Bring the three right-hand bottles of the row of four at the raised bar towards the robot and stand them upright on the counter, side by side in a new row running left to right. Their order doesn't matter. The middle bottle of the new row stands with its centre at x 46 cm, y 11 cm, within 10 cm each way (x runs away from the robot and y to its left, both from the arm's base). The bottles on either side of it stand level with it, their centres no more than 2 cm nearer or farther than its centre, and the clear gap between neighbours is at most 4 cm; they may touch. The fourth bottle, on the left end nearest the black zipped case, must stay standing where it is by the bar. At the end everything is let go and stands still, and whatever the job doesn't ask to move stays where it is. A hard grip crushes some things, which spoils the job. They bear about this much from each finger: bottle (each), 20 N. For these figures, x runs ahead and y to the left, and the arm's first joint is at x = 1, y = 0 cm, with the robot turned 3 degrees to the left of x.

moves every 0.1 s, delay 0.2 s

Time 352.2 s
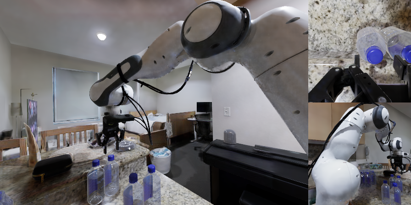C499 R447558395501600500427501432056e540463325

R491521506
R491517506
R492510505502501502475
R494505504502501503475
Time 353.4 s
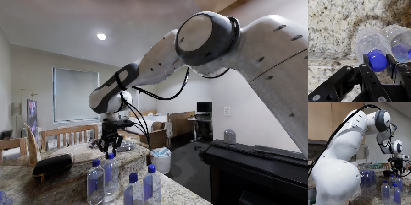C499 R446563396501600500427501432032e538464326

R528492457
R527496449
R522498443
R519498440
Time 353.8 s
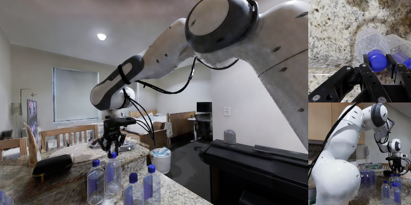C499 R452561388503600500427502432032e543459321

R517497439500501503500
R516497440500501503500
R516497440499501503500
R515498441499501503500
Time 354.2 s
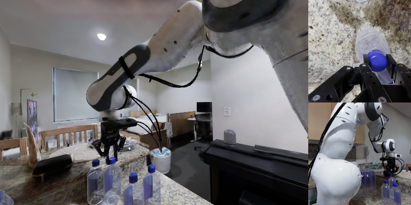C499 R455561373503600501427503432032e548453313

R517498441499502504500
R518498444499502504500
R519498449499502504500
R517498460500502503500
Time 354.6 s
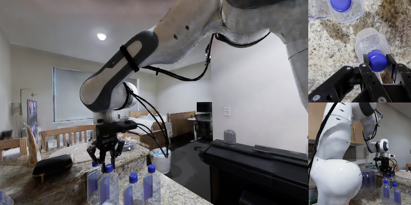C499 R457561358503600500427503432032e553449307

R518500467500502503500
R517501472499502503500
R517503475499502503500
R515503478499501504500
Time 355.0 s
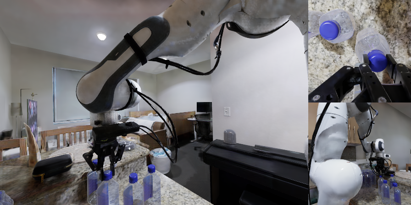C499 R461561349503600501427503432032e558447302

R513502480499501504500
R510501482499501503500
R509502484499501503500
R508504485499502503500
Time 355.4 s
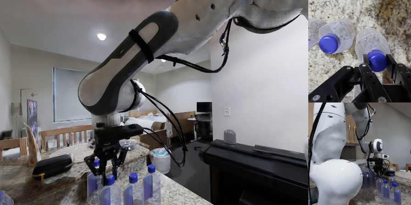C499 R464562346503600501427503432032e561446299

R508506486499502503500
R508506486499502503500
R506504488499501503500
R504501489499501504500
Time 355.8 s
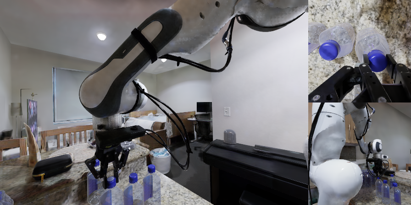C499 R466563345503600501427503432032e562446298

R503500490499501504500
R503499490499501503500
R503499491499501503500
R503499492
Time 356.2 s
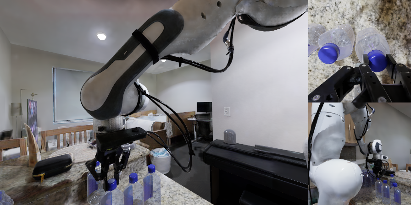C499 R466564344503600501427502432032e562446298

R503499496
R503499499
hold
R500500502
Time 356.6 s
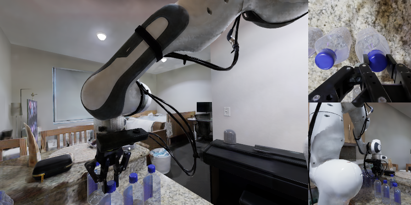C499 R467563341500600500426500433032e564445296

R499501502
R498501501
R498501501
R498501500
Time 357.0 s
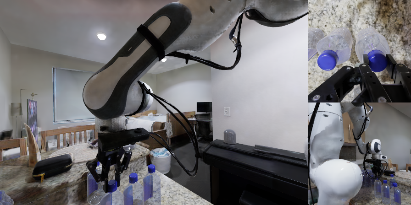C499 R468563342500600500426500433032e565445296

R498501501
R498501501
R498501501
R498501501
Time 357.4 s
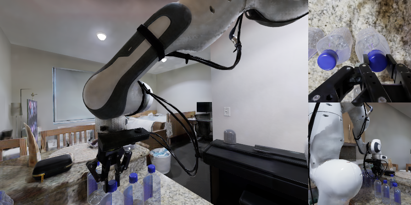C499 R468563342500600500426500432032e565445296

R498501500
R498501500
R498500501
R498500501
R498499501
hold
